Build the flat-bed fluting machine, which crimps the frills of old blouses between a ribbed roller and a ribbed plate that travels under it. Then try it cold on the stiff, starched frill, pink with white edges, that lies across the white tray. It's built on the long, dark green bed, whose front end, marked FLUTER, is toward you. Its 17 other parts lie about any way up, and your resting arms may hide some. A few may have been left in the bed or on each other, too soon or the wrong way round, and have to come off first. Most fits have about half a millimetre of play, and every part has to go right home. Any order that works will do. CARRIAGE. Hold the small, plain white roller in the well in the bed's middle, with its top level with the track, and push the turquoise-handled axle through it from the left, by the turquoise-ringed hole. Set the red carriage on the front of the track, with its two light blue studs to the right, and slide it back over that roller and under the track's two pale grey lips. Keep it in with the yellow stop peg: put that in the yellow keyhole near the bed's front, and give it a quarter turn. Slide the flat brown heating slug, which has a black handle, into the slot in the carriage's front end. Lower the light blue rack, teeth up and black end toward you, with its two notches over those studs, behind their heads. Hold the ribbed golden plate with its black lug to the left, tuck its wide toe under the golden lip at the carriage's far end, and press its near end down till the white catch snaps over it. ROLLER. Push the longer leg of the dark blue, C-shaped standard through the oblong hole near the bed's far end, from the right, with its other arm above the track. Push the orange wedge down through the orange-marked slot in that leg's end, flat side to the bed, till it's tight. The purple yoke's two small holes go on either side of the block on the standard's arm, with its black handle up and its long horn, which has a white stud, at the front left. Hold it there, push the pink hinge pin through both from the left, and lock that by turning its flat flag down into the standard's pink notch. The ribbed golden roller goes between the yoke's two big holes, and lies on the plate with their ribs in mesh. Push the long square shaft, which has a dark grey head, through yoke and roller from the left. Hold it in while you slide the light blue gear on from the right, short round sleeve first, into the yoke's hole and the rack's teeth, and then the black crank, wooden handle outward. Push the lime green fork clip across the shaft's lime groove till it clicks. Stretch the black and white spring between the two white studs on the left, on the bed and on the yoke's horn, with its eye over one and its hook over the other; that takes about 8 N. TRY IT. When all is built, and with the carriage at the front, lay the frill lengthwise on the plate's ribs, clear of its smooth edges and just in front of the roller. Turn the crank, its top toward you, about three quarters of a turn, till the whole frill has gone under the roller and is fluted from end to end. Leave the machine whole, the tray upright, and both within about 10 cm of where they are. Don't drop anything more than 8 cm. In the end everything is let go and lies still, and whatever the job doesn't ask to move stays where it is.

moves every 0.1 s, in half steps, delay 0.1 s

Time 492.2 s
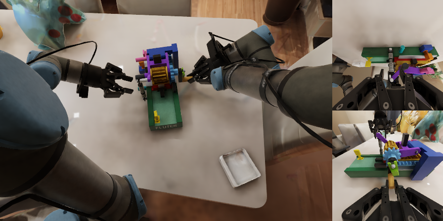C562 R508676379419558493491500600019 L455658363581558507492500600052

R500498506
R500498506
R500498506
R500500506
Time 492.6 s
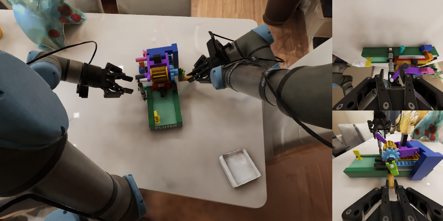C562 R508676380419558493491500600019 L455658363581558507492500600052

R500500508
R500500508
R500498506
hold
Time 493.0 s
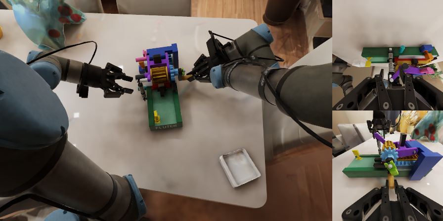C562 R508676381418558493491500600019 L455658363581558507492500600052

hold
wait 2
L506486500508510508500
L520446503525532531500
L538386506547560560500
